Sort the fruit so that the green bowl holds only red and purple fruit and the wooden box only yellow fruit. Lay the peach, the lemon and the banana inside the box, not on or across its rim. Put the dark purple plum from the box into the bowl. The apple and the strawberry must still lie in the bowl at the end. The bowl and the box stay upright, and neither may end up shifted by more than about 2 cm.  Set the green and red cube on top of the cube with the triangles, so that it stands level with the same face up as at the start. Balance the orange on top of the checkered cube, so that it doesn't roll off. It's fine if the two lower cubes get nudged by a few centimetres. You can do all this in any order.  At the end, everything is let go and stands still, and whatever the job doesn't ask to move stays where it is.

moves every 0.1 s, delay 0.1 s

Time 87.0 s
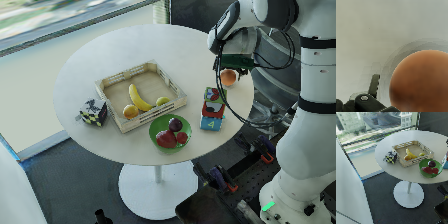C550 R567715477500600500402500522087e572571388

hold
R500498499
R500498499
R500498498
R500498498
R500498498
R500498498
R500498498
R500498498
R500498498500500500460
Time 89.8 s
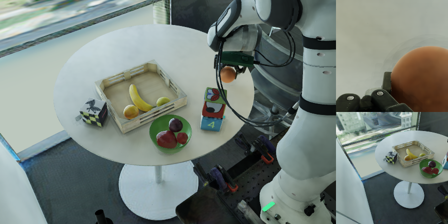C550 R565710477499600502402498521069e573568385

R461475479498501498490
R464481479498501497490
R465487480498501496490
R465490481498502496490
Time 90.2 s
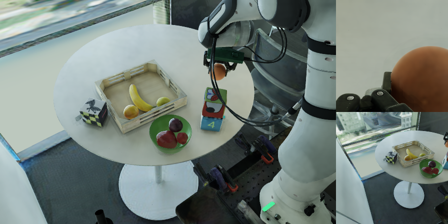C550 R550702472497600501402497520069e570564379

R463492481499502496490
R473494486499502496490
R472493486499502497490
R471493485499502497490
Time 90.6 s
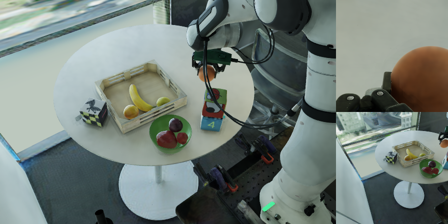C550 R539700467497600501402497520069e568563376

R466492484499502497490
R472493486499501496490
R470493486499501496490
R468492486499502496490
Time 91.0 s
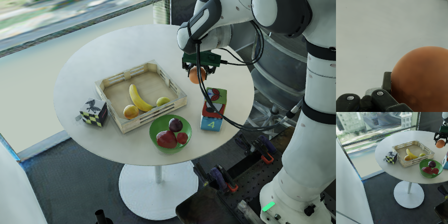C550 R529699463497600501402497520069e565562374

R463492486499502497490
R471492490499502497490
R469492491499502496490
R468492491500502496490
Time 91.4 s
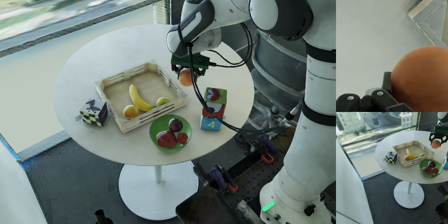C550 R517697457497600500402497520069e562562371

R462492490500502496490
R469494492500501496490
R467494492500501496490
R466495492500502496490
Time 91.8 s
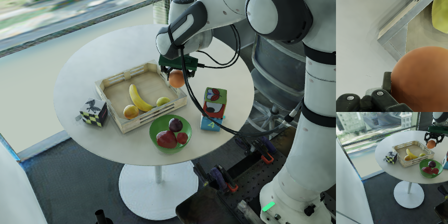C550 R508695454497600500402497520069e560562369

R462495491500502496490
R469497494500502496490
R467498494500502496490
R465499495500502495490
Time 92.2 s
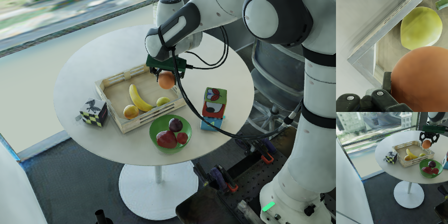C550 R497692449496600500402496520069e558562367

R459499494500502495490
R466501497500502495490
R464502496500502495490
R463502496501502495490
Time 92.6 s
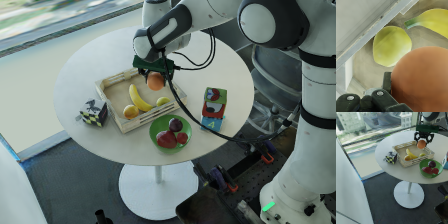C550 R486690445496600499402496520069e555563366

R459501495501502495490
R466502497501502495490
R464502496501502495490
R463501496501502495490
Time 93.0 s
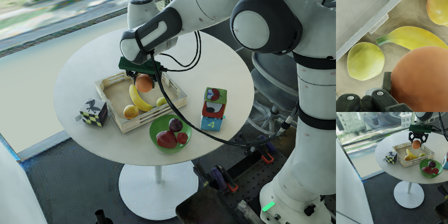C550 R475689440496600499402497520069e551565366

R458501495501502495490
R466502498501502496490
R464502497501502496490
R462503496501502495490
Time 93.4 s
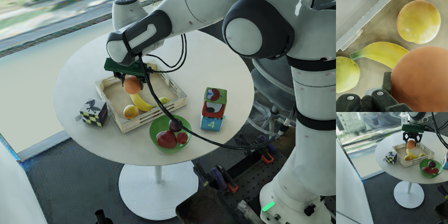C550 R465687437496600499402496519069e547567365

R457502494501502495490
R464503497502502495490
R462503496502502495490
R461503496502503495490
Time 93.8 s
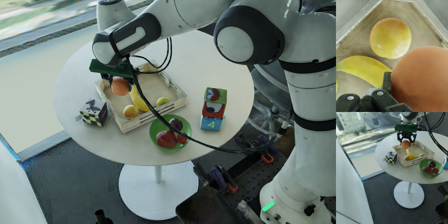C550 R454685433496600498402497519069e542571365

R456502494502503495490
R464504497502503496490
R462507497502502496490
R461510496502502495490
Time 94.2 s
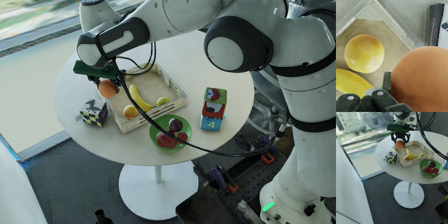C550 R443684428496600498402497520069e538575365

R461511496502502495490
R462515496503502495490
R466519498503503496490
R472521500503503496490
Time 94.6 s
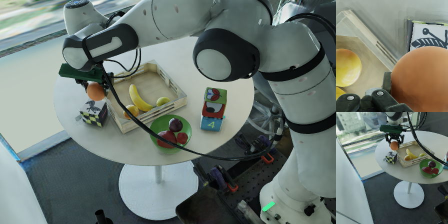C550 R431685424496600498402497519069e532581365

R481523503503503496490
R487523505502502495490
R492522506502502495490
R494520506502502496490
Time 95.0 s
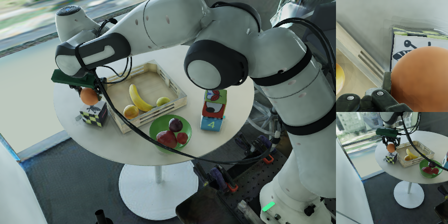C550 R427689423497600498402497519069e529586365

R495517505503503496490
R497516505503503496490
R497516505503502497490
R497516505503502497490
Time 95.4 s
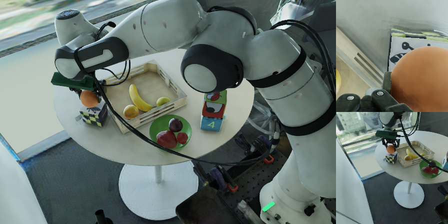C550 R426692424498600498402498520069e527589366

R497516505503502497490
R496515505503502497490
R496513505503502497490
R496511506503502498490
